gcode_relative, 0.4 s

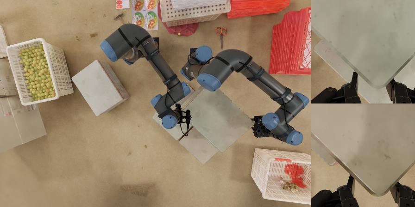R -397 -624 460, -6 23 -97, 97 23 0, 51. L -431 -143 459, 7 -22 -97, -97 -23 -2, 41. Camera -242 -56 1617, -15 8 -99, 21 -97 -11

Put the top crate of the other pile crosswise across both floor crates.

T1 G91 G1 X-0.1 Y-0.3 Z-2.8 A0.0 B0.0 C0.0 S42.5
T2 G91 G1 X0.1 Y0.5 Z-3.9 A0.0 B0.0 C0.0 S4.4
